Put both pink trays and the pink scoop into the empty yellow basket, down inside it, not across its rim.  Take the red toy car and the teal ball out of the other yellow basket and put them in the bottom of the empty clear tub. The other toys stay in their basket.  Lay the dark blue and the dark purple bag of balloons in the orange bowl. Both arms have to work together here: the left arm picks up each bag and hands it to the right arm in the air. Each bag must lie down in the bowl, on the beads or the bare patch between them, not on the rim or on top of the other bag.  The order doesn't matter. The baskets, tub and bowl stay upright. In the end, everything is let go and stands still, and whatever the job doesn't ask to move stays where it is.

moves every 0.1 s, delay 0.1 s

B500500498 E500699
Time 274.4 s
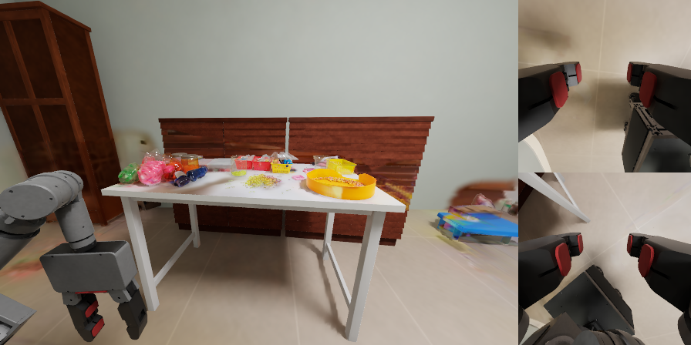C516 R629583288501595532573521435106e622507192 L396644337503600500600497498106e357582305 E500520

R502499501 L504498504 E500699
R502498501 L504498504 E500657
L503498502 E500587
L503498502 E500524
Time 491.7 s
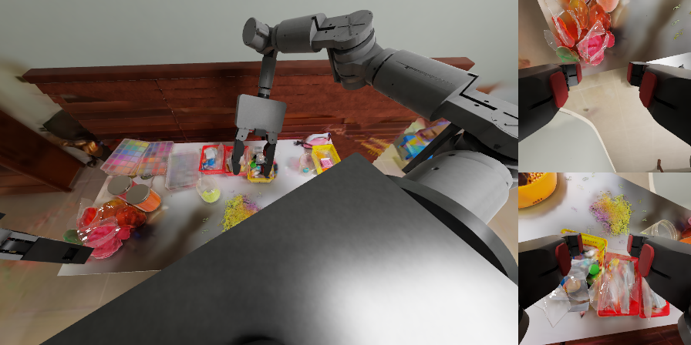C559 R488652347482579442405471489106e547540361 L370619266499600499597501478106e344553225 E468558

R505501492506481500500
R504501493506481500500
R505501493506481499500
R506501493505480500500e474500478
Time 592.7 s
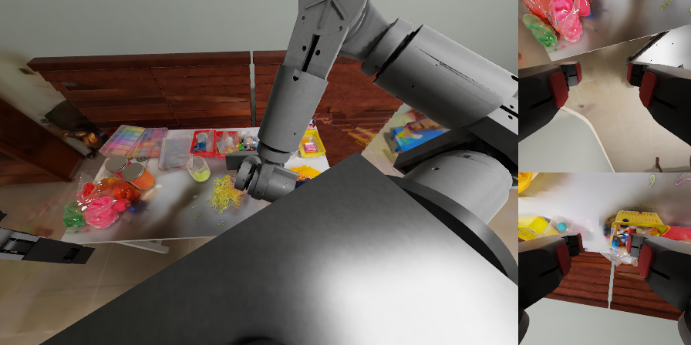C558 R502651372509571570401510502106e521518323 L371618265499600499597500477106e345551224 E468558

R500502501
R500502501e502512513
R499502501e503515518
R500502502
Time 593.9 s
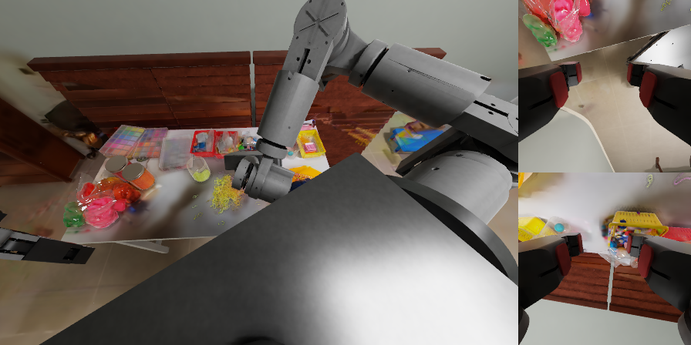C558 R500652372509571570401510502106e523529334 L371618265499600499597500477106e345551224 E468558

R499501500
R498501500
R498500500
R497499500e502513508
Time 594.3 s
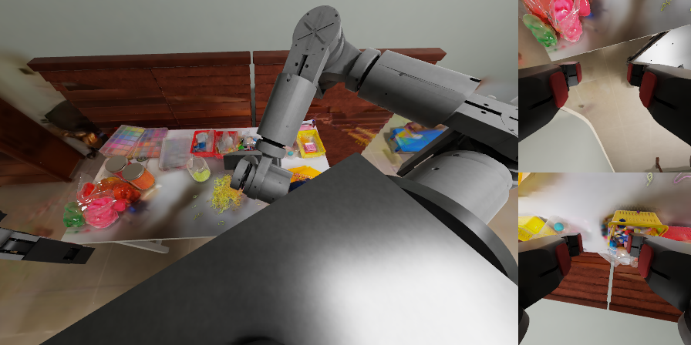C558 R500652373509571570401511503106e524533337 L371618265499600499597500477106e345551224 E468558

R497500500e503516510
R498501500
R498500501
hold
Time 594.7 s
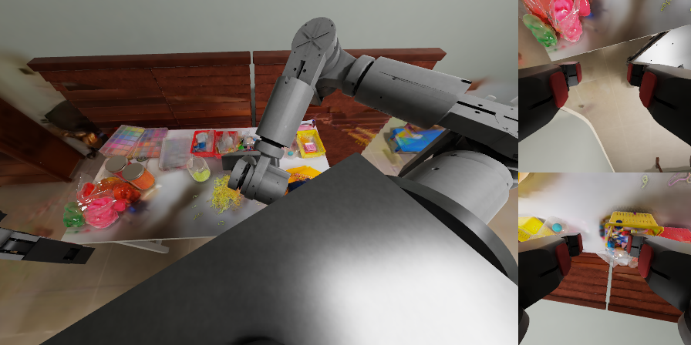C558 R498652372509571570401510502106e524537339 L371618265499600499597500477106e345551224 E468558

R498500500e502513507
R498500499e502516508
R498500500
R498500500
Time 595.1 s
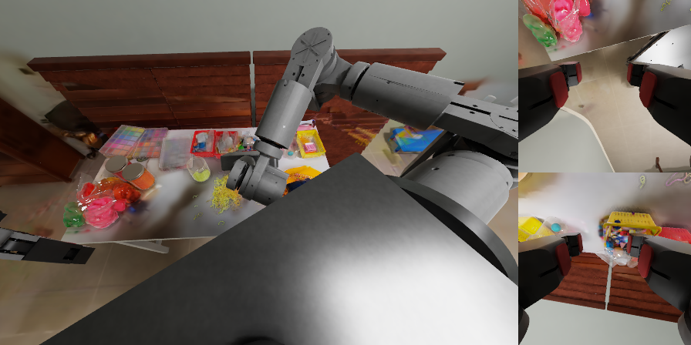C558 R497653372509571570401510502106e525540341 L371618265499600499597500477106e345551224 E468558

R498500500
R498500500e502512505
R497500500e502514505
R498501500
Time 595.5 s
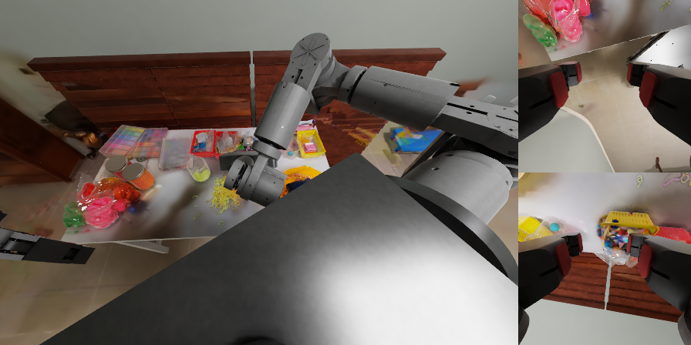C558 R496652372509571570401510502106e525543342 L371618265499600499597500477106e345551224 E468558

hold
hold
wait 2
R499499503500499500500
R498498507
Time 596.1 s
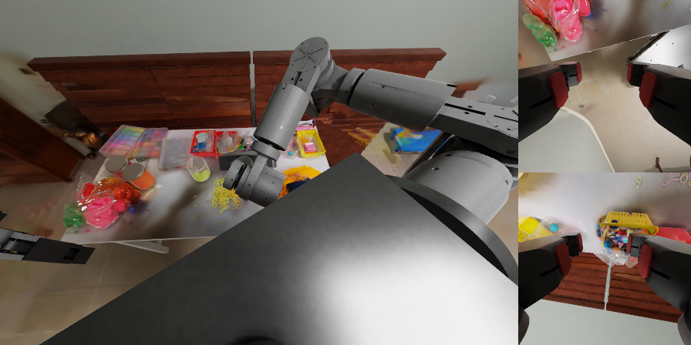C558 R496653373509571570401510502106e525544342 L371618265499600499597500477106e345551224 E468558

R499501509
R499505507
R499503503e502508503
Re501507502
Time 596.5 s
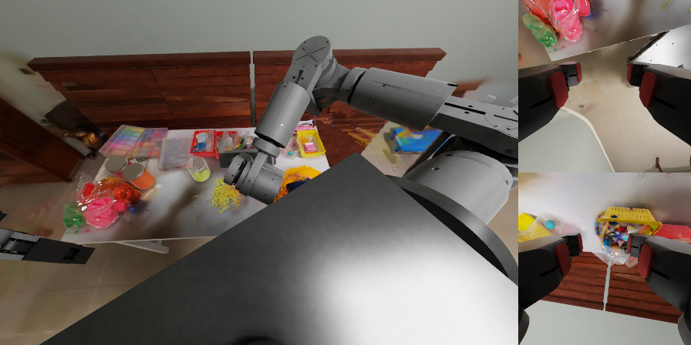C558 R495653375508571570401510501106e526544344 L371618265499600499597500477106e345551224 E468558

hold
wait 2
R500501501
R501502501
hold
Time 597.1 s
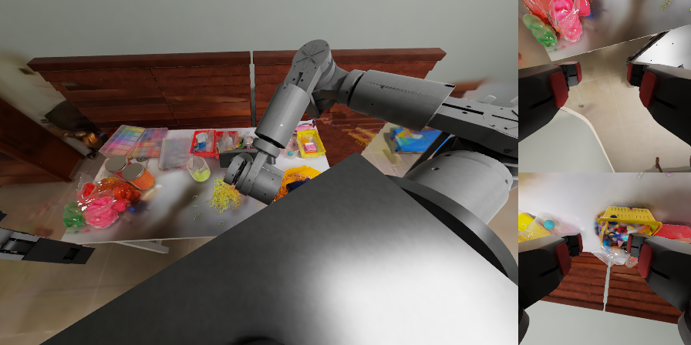C558 R495653376508571570401510501106e527546344 L371618265499600499597500477106e345551224 E468558

R500501500
R500502500
R500502500e501509502
R500502500e501510502
hold
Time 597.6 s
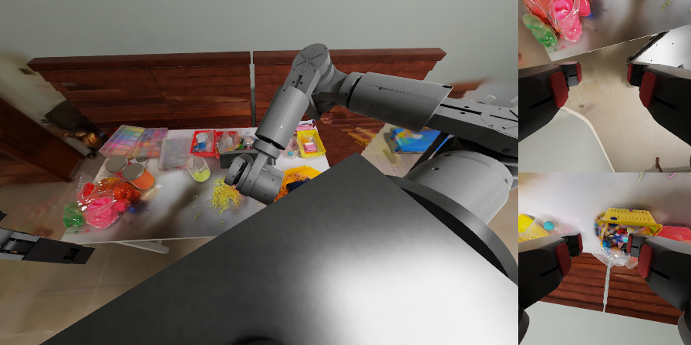C558 R495655376508571570401510501106e527548345 L371618265499600499597500477106e345551224 E468558

R500502500
hold
R500502500
hold
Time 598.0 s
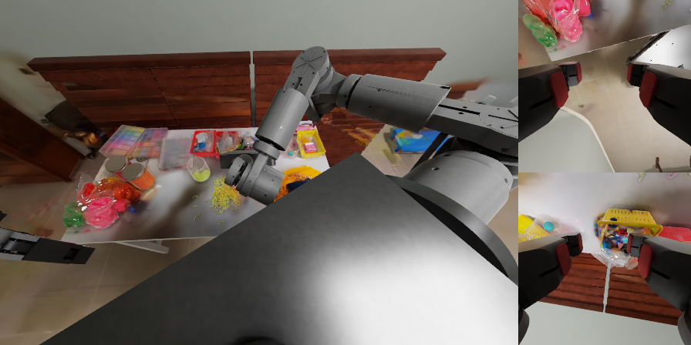C558 R495655376508571570401510501106e527549345 L371618265499600499597500477106e345551224 E468558

R500502500
R500502500e501508502
R500500500
hold
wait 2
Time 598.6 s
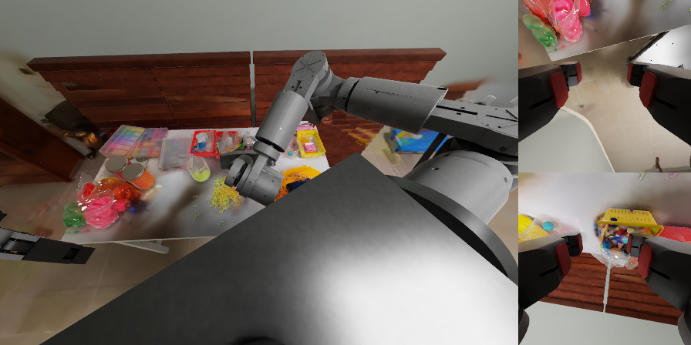C558 R495655376508571570401510501106e527551345 L371618265499600499597500477106e345551224 E468558

hold
R500499499
R500498499
R500497498
R501498498
R501499498
R500499498
R500499497
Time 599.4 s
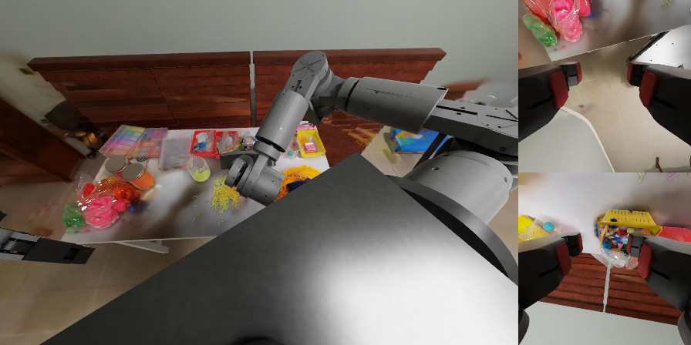C558 R495655375508571570401510501106e527551345 L371618265499600499597500477106e345551224 E468558

R500499498
R500500498
R500500498
R500499498
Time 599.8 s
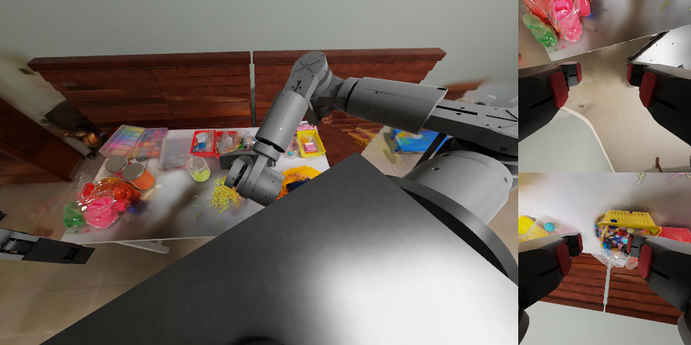C558 R495655375508571570401510501106e527551345 L371618265499600499597500477106e345551224 E468558

R501499498
R501499497
R500500497
R500500498
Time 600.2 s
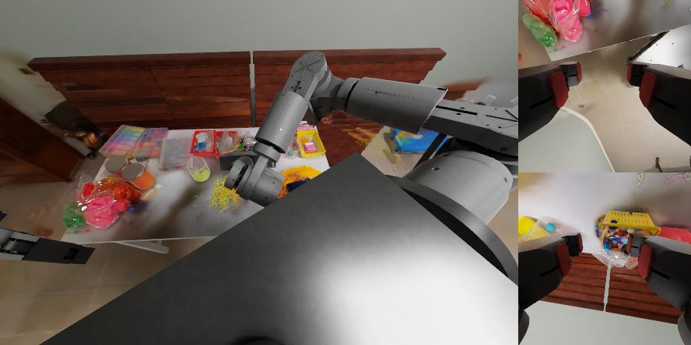C558 R495655374508571570401510501106e527551345 L371618265499600499597500477106e345551224 E468558

R500499499
Re500505501
Re500506501
hold
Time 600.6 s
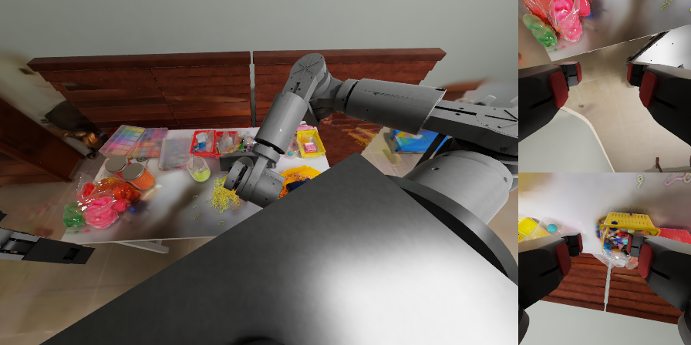C558 R496655373509571570401510502106e526552345 L371618265499600499597500477106e345551224 E468558

hold
hold
hold
hold
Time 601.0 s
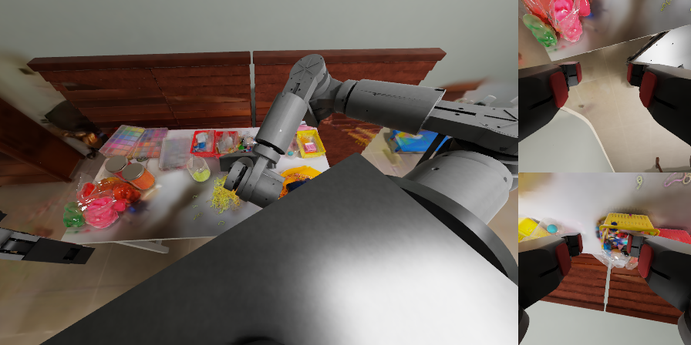C558 R496655373508571570401510502106e526552345 L371618265499600499597500477106e345551224 E468558

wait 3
R500500501
R500500503
R500499503
R500499503
R500499502
R500500502
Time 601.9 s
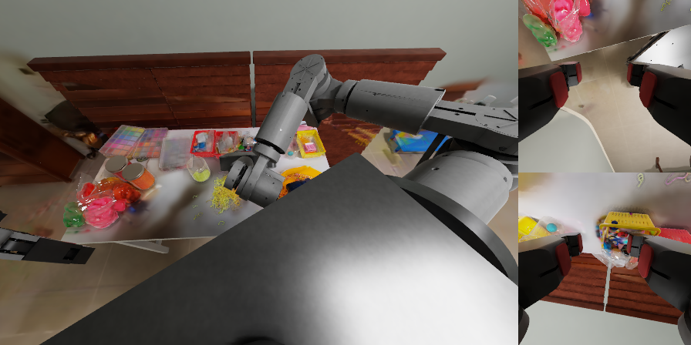C558 R496655374509571570401511501106e527552345 L371618265499600499597500477106e345551224 E468558

R500500502
R500499502
R500499502
R500500503
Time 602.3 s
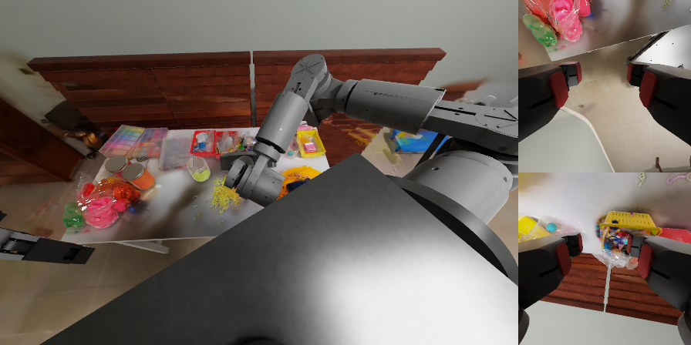C558 R496655374509571570401511501106e527552346 L371618265499600499597500477106e345551224 E468558

R500500503500501500500
R501499503
R501499502
R500500502
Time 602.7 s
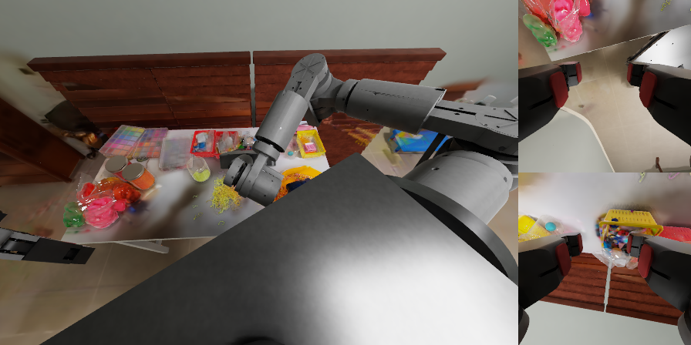C558 R496655375509571570401511502106e528552346 L371618265499600499597500477106e345551224 E468558

R500500502
R501500502
R501499502
R501499502
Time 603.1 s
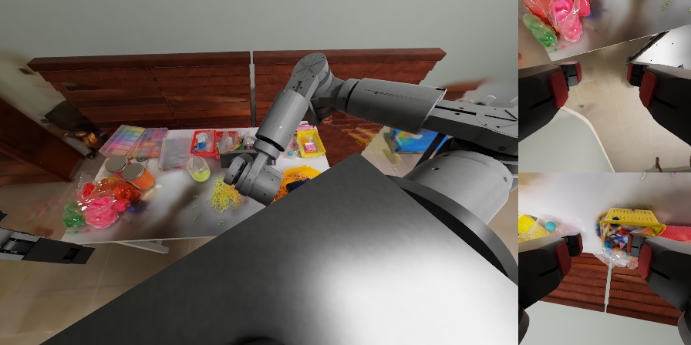C558 R496655376509571570401511502106e528552346 L371618265499600499597500477106e345551224 E468558

R501500503
R501500503
R501500502
R501500502
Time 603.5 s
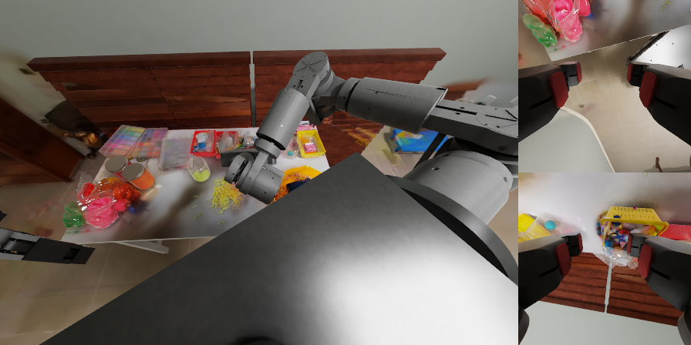C558 R497655377509571570401511502106e529552347 L371618265499600499597500477106e345551224 E468558

Re500494499
R502499501e500494499
R502499501
R502500501
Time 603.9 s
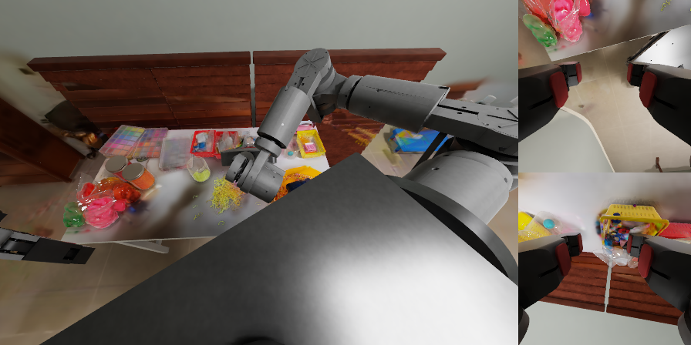C558 R497654377509571570401510502106e529550347 L371618265499600499597500477106e345551224 E468558

R502500501
R503500501
R503500501
R502499501
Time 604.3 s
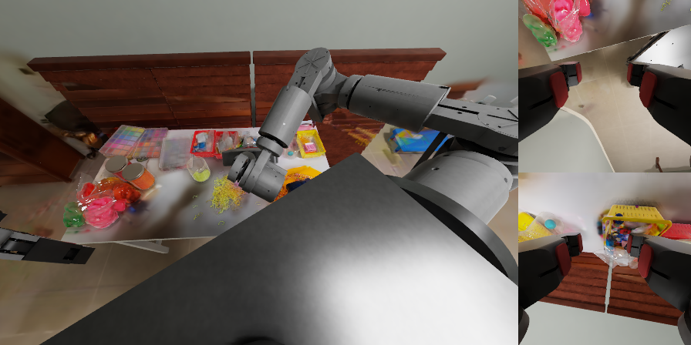C558 R498655378509571570401510502106e529550348 L371618265499600499597500477106e345551224 E468558

hold
R502500501
R502500501
R503500501
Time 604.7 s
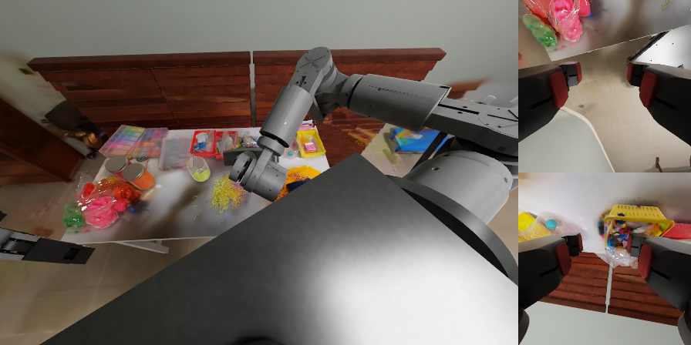C558 R499654378509571570401510502106e530550348 L371618265499600499597500477106e345551224 E468558

R503500501
R502500501
R502499501
R503500501
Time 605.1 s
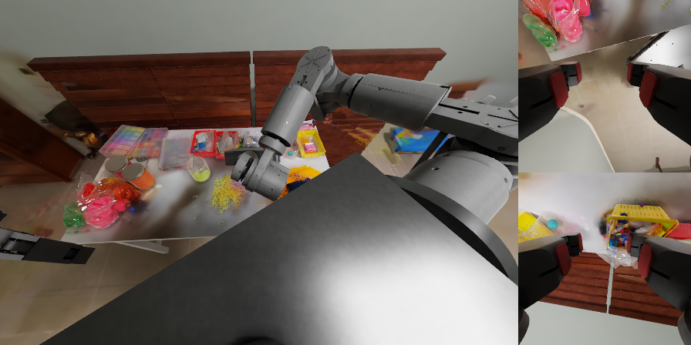C558 R500655378509571570401511502106e531550348 L371618265499600499597500477106e345551224 E468558

R502500501
R501500502
R500500502
R500499503
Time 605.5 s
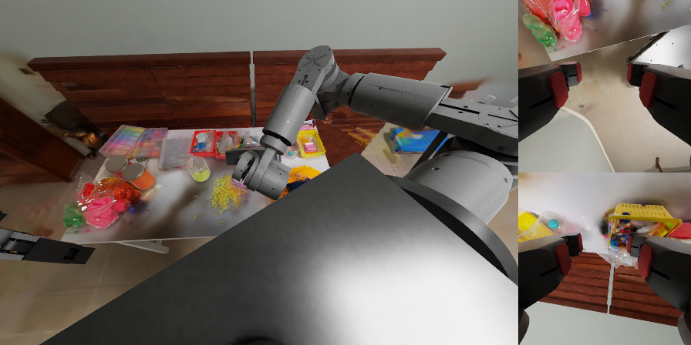C558 R500655378509571570401510502106e531550349 L371618265499600499597500477106e345551224 E468558

R500500503
R500500503
R500500502
R501499503
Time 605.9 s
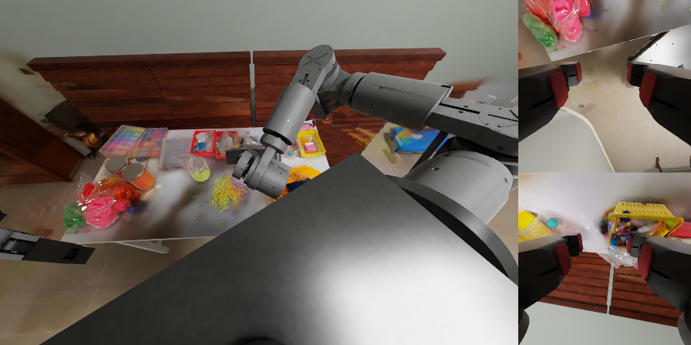C558 R500655379509571570401511502106e532550349 L371618265499600499597500477106e345551224 E468558

R500499502
R500500502
R500500502
R499500502
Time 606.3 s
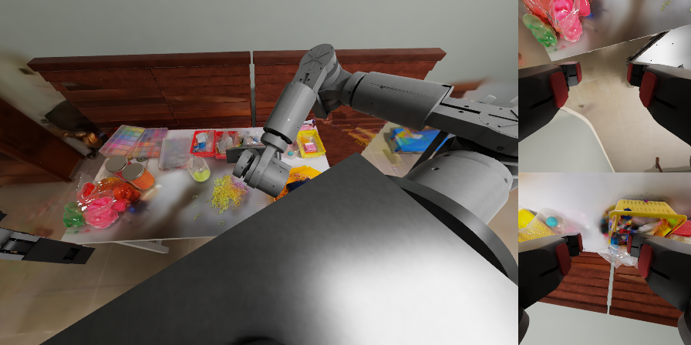C558 R501655380509571570401511502106e532550350 L371618265499600499597500477106e345551224 E468558

R499500503
R500499503
R500499503
R500500503
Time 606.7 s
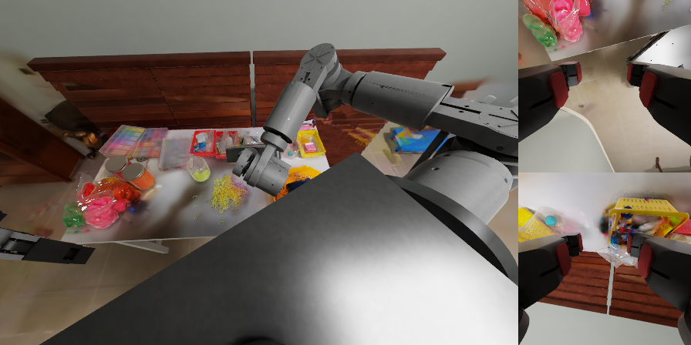C558 R500655381509571570401511502106e532549350 L371618265499600499597500477106e345551224 E468558

hold
R499500502
R499499502
R499499502
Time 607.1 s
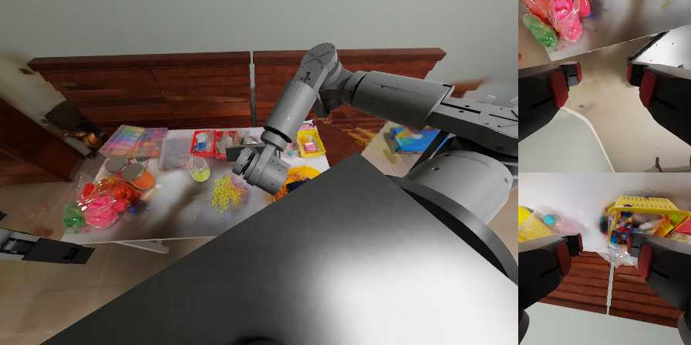C558 R500655382509571570401511502106e533549350 L371618265499600499597500477106e345551224 E468558

R500500503
R500500503
R499499503e499494499
R499499503e499493498
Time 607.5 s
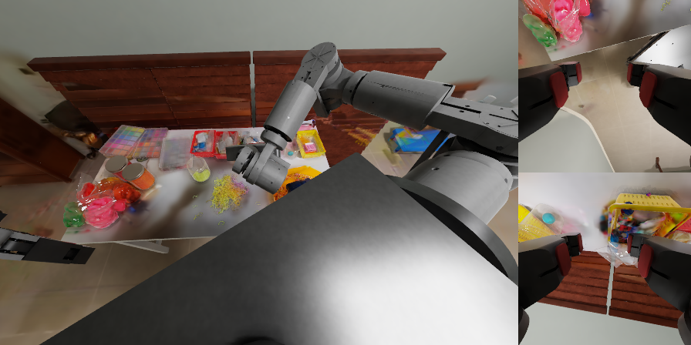C558 R500655383509571570401511502106e533549351 L371618265499600499597500477106e345551224 E468558

R500499502
hold
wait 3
R499498497504500500500
R498496493507500500500
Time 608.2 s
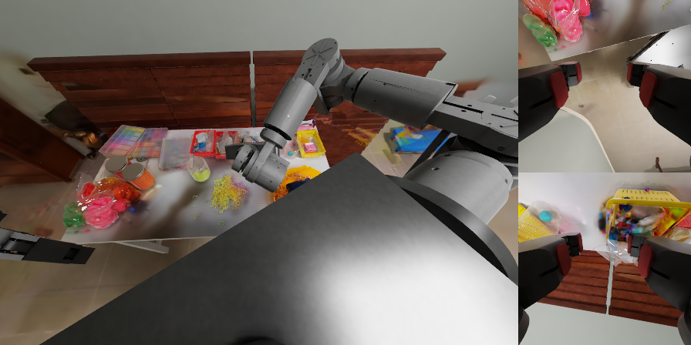C558 R500654384509570571401510502106e532548350 L371618265499600499597500477106e345551224 E468558

R497498490509499501500
R499500489511500501500
R499503490509500500500e486538483
R499505491507499500500e494540489
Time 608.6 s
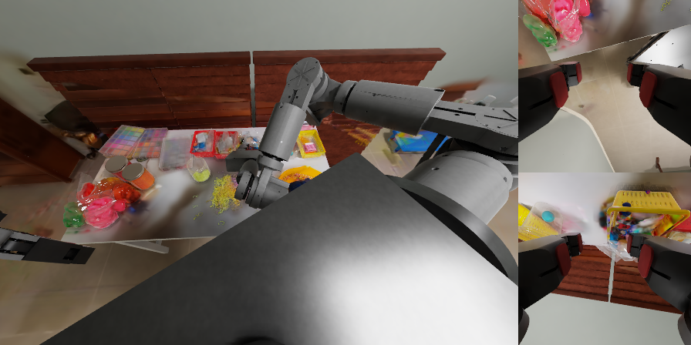C558 R499653380508560579400509504106e525554342 L371618265499600499597500477106e345551224 E468558

R500504496504500500500
hold
hold
hold
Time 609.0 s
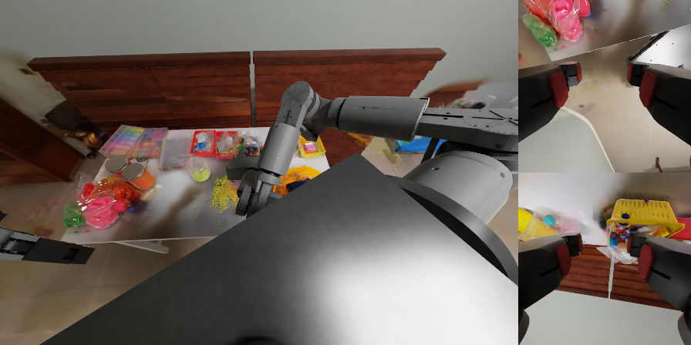C558 R500655379509557582401509504106e523564340 L371618265499600499597500477106e345551224 E468558

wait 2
R500501500
Re508517505
R500501500e510522506
R500503499
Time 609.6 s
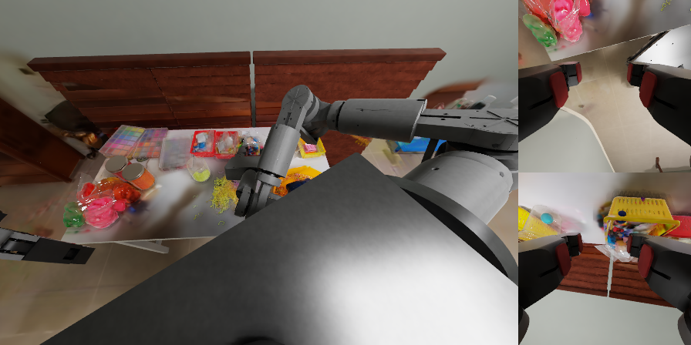C558 R498654379508556582400509504106e524567340 L371618265499600499597500477106e345551224 E468558

R501502501
Re508516504
R501501500e509519504
R500500500
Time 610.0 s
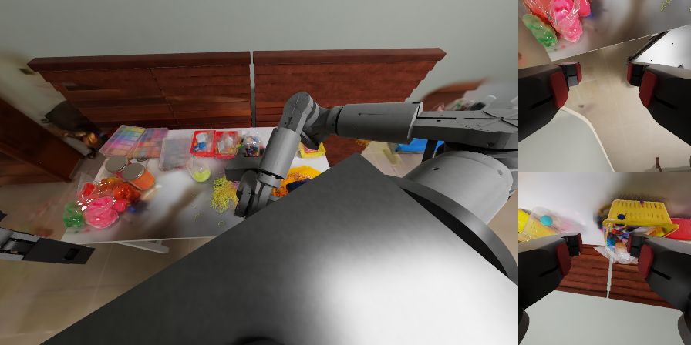C558 R498655379508556582400509503106e525571341 L371618265499600499597500477106e345551224 E468558

R500500500
hold
hold
hold
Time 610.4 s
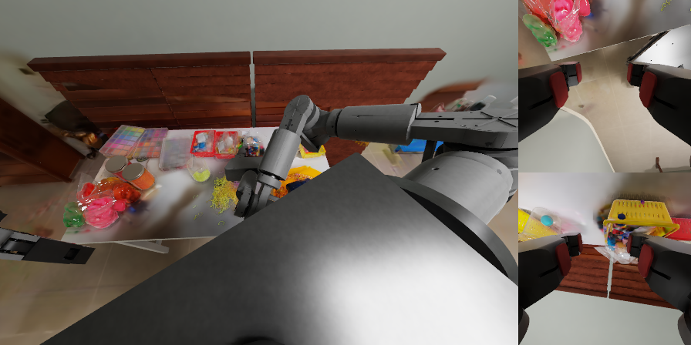C558 R498655379508556582400509504106e526573341 L371618265499600499597500477106e345551224 E468558

hold
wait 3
R501500500
R502499501
R502499501
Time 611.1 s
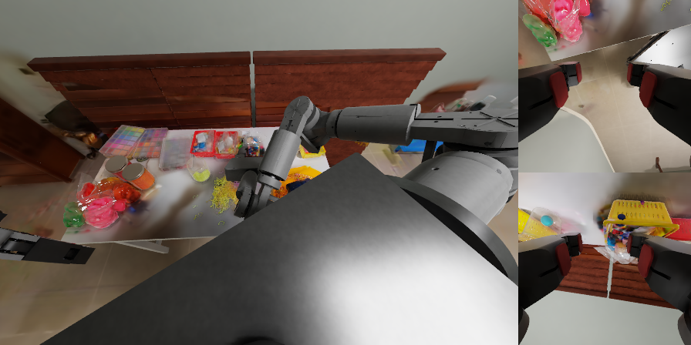C558 R498655379508556582400509504106e526574341 L371618265499600499597500477106e345551224 E468558

R503500501e506507503
R503500501e507509504
R503500500
hold
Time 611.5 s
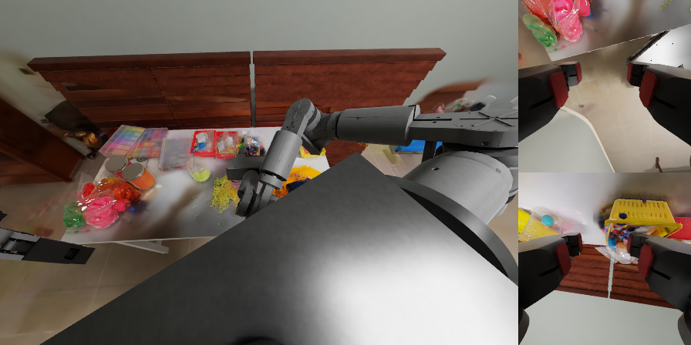C558 R499655379508556582400509504106e528576342 L371618265499600499597500477106e345551224 E468558

R501499501
R501499502
R501500502
R501500503
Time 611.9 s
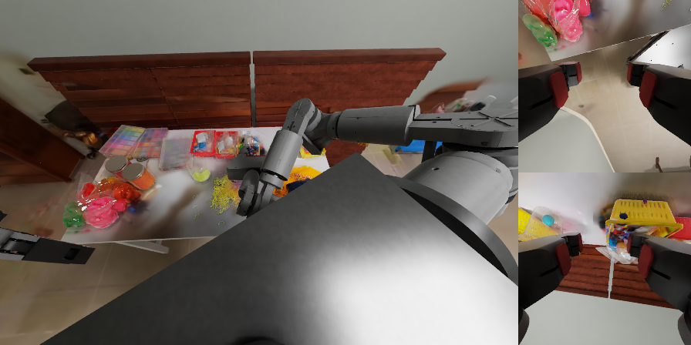C558 R500655379508556582400509504106e528576342 L371618265499600499597500477106e345551224 E468558

R501500503e505503504
R502500502e505504504
R501500501
R500499501
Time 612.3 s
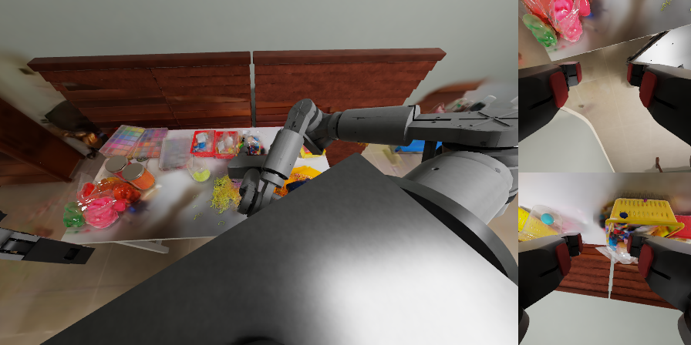C558 R500655380508556582400509504106e529577343 L371618265499600499597500477106e345551224 E468558

R500499502
R500500503
R500500503
R500500502
R500500500
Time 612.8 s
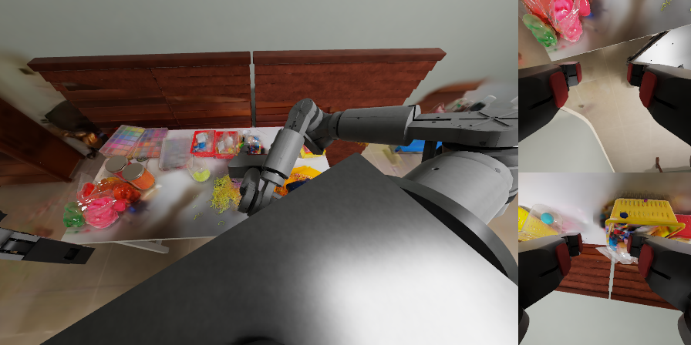C558 R501656381508556582400509504106e530577343 L371618265499600499597500477106e345551224 E468558

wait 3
R500493499498500500500
R500486498496501500500
R502483500489506496500
R505482500483511492500e498451511
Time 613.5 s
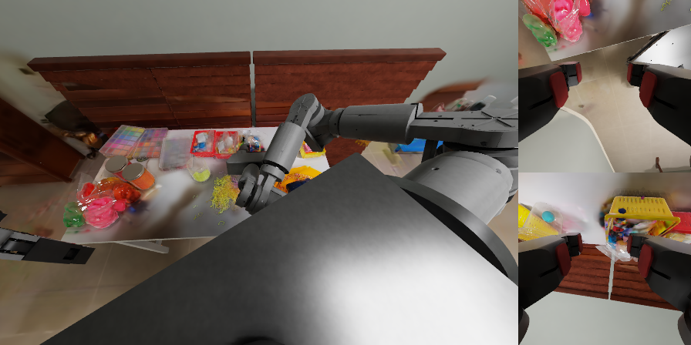C558 R500653380510561579401510505106e530572345 L371618265499600499597500477106e345551224 E468558

R507487502478512492500e503440513
R508493503474512492500
R507497503478509494500
R505497502484507496500e500460495
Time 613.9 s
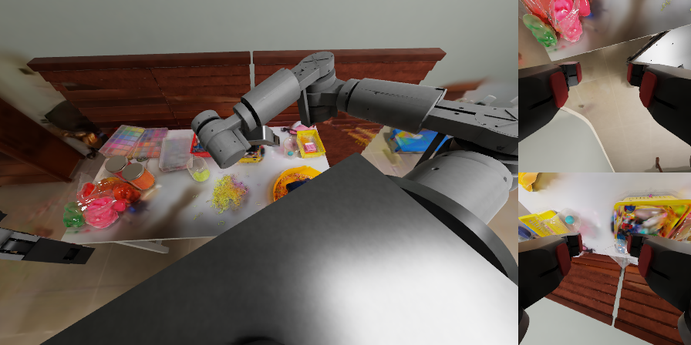C558 R504648382530579553405526515106e531551349 L371618265499600499597500477106e345551224 E468558

R503499500491504498500e498480495
R500500498497501500500
hold
hold
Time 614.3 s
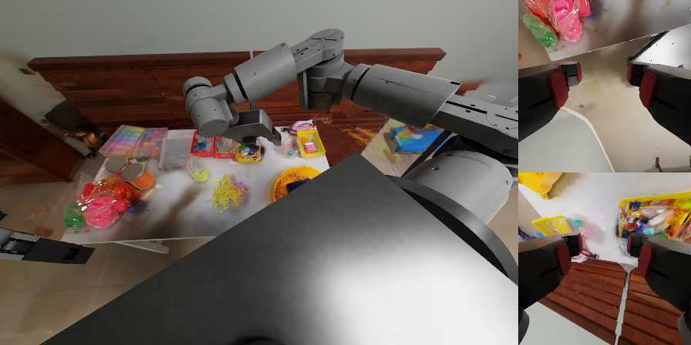C558 R505648383535584542406531516106e532541349 L371618265499600499597500477106e345551224 E468558

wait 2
R500500501
R500501501
R501502501e496488494
R501502501e495484492
R500501502501501500500
R500502502
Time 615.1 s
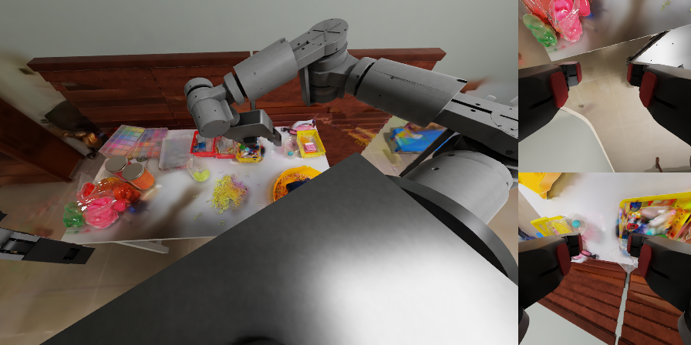C558 R506649383535584542406531516106e531538347 L371618265499600499597500477106e345551224 E468558

R501502501
R501502501e496485491
R500502501e494482488
R499501501
